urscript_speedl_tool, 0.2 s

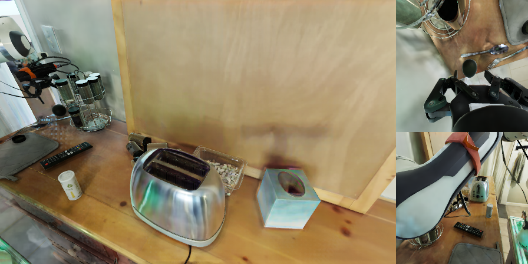R -677 438 852, 11 99 13, -74 17 -65, 80. Camera 536, 3 57 82, 100 -5 0

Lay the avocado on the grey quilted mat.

speedl(in_tool([-0.013, -0.003, 0.014, -0.04, 0.07, -0.10]), a=5)
rq_move(20)
